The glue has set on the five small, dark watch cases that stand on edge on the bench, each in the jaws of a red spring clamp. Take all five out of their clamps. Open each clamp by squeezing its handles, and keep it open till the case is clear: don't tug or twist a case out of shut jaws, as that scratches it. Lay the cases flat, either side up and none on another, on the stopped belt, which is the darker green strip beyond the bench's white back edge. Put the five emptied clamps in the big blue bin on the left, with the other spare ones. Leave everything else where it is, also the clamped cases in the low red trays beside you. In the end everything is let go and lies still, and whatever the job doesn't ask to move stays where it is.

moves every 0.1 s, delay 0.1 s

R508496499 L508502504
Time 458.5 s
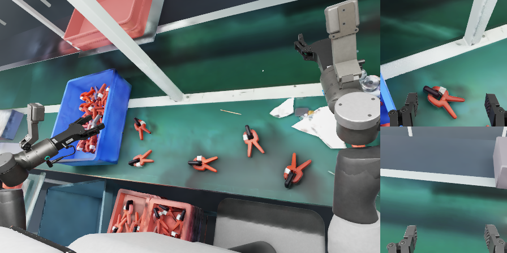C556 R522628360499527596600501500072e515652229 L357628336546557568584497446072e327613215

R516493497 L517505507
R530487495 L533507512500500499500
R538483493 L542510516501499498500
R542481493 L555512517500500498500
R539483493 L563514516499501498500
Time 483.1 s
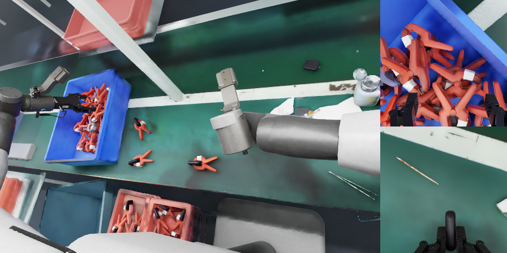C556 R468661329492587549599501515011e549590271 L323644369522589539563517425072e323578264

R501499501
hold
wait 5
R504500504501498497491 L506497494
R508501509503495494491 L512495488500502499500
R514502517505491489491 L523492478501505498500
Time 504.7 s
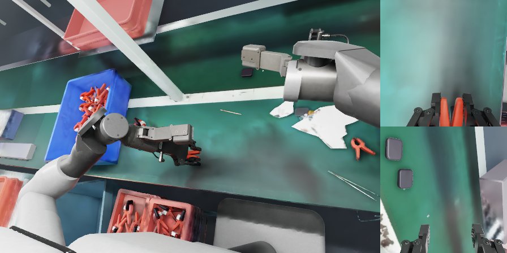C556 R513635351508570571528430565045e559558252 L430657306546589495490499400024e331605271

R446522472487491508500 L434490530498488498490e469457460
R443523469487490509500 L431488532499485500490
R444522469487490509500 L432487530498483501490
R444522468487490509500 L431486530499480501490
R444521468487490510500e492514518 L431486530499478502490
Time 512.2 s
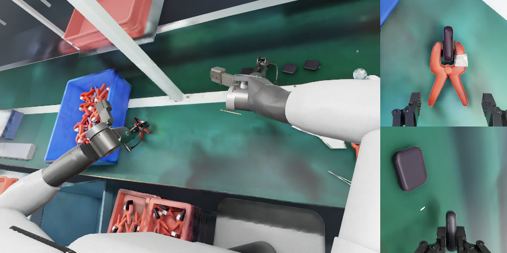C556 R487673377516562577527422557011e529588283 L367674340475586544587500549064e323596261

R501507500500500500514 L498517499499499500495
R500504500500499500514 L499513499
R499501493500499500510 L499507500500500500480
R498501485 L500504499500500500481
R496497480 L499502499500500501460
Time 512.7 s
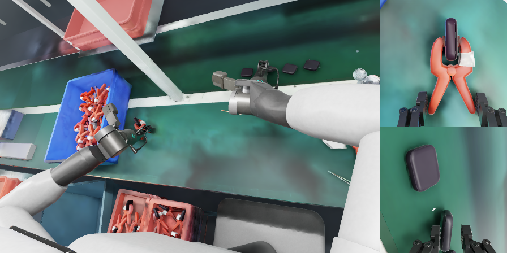C556 R487674375516562577526422557022e530589283 L367679340475587544587500550045e324599262

R494494478 L499502499500500501460
R495477479 L499501499499500500467
R496461480e514474495 L499500499499500500477
R513449485501500500505e523462488 L500492498500500500477
R530448486501500499505 L501484496501500500477
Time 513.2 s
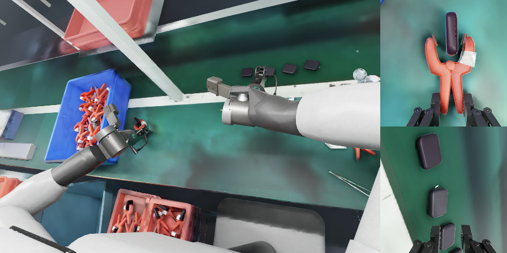C556 R487661364516562577527422557024e538582277 L367679339475587543587501550024e324598261

R546454487500501500510 L504473495
R549458488500500500508 L505467493500502500490
R552460490500500500510 L506464494501507500490
R550461490500500500507e526464458 L505465494501511500490
R544466492501500500508 L503474495501509500490
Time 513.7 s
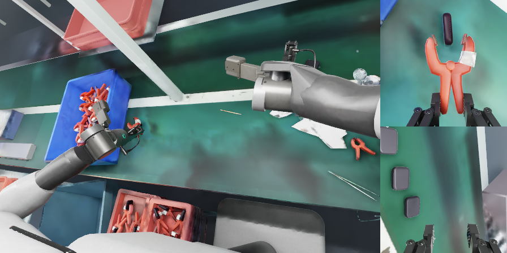C556 R511639359516563576527423558039e554564262 L369664335479587545591500542024e321592258

R537472493501500499505 L501482498501506500490
R525482494 L501491499
R516487497 L500496500
R507495498
R503499499e503504497
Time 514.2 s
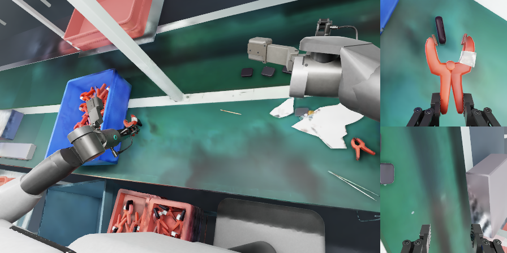C556 R523630357516562577526422557043e560557251 L370660335482587546593500537024e320587255

Re503505499
hold
hold
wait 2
L495492503502501501490
L491485506503502501490
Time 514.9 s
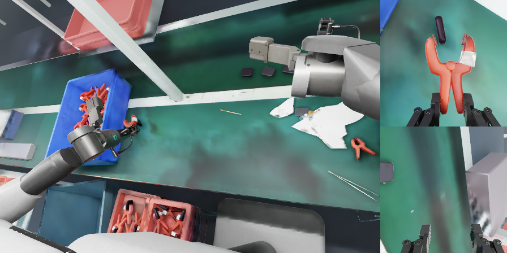C556 R523630357516562577526422557043e560558250 L369659335482586547593500536024e319585253

L481474512506504501490
L474466515507505502490
L459465520505503503490
L451468525503502502490
L440476526501499501490
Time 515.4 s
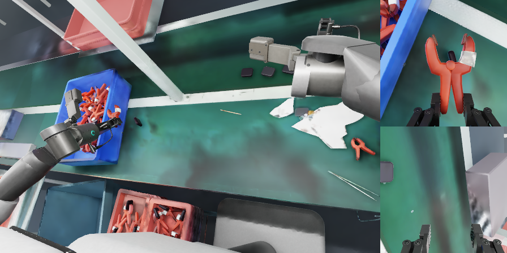C556 R523630357516562577526422557043e560558250 L354644343484582555596500528024e318576244

L436485525498497500490
L432493522496496501490
L433497520497496500490
L434500516497496499490e501499506
L433502514497496499490
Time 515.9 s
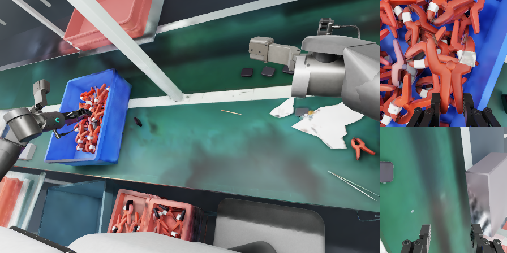C556 R523630357516562577526422557043e560558250 L322640354483585550595500531024e318575243

L435504511495497498490
L439507508494498497490
L464519505494498497490
L489532503494498497490
L502537502496500498490
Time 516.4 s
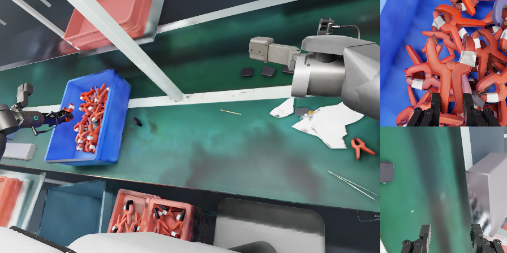C556 R523630357516562577526422557043e560558250 L299647357485590541594501534024e319581250

L501535500
L499528498498499500517
L500522498498500500517
L500512499500500500540
L500506498500500500534
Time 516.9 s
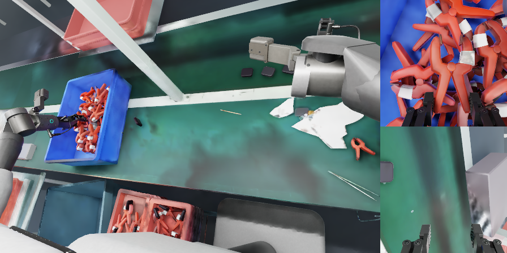C556 R523630357516562577526422557043e560558250 L299658358485590540594500534051e319585253

L499504497499500500521
L499502499499500500506
L499492499
L500481500
L501465501503499500477
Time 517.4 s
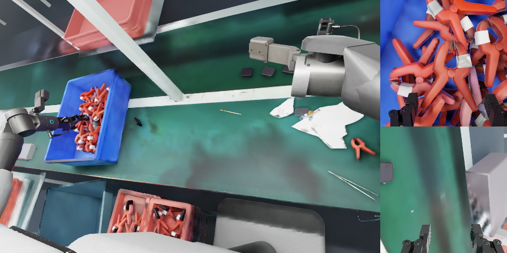C556 R523630357516562577526422557043e560558250 L299655357486591539594500534072e319583251

L501455501505499501477
L525467497508499503482
L551483493510499503494
L566498485506501503500e502463481
L568501485505502502500e503473490
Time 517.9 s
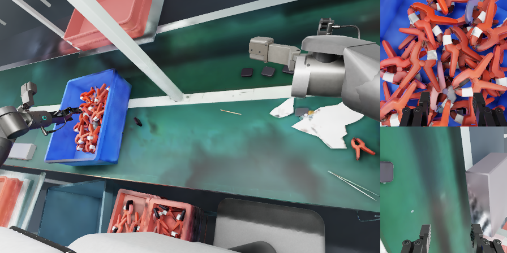C556 R523630357516562577526422557043e560558250 L316641356482583552593497538046e318574244

L568502485504503501500
L570501486504503499500
L569503487503503499500
L572506488504503498500
L561526489501499498500
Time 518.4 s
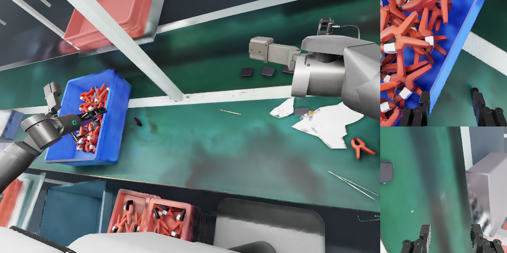C556 R523630357516562577526422557043e560558250 L350641350483579559593494535046e319575245

L548544488498494499500
L530550489495492501500
L517549491494491502500
L507536496495492501500
L505526496496495501500
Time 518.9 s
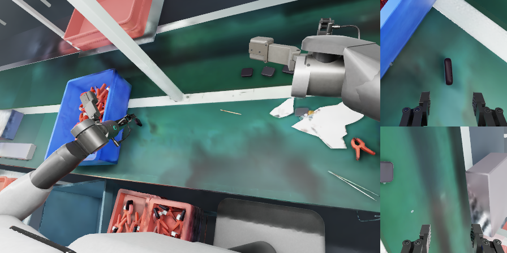C556 R523630357516562577526422557043e560558250 L364662345473582551588499548046e322595257

L500511499
L501505499
L499502500
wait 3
L498505503
L496509507500498500500
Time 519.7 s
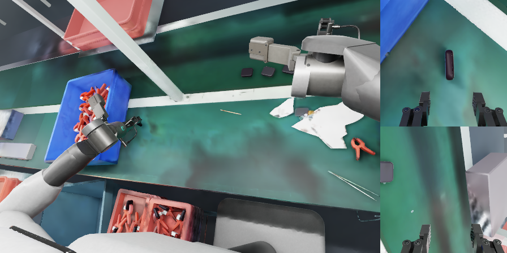C556 R523630357516562577526422557043e560558250 L363665346471582550587500550046e324601260

L494515511500497500490
L492518514500497499490
L492518514499498499488
L492516512499499500493
L495512509500500500494
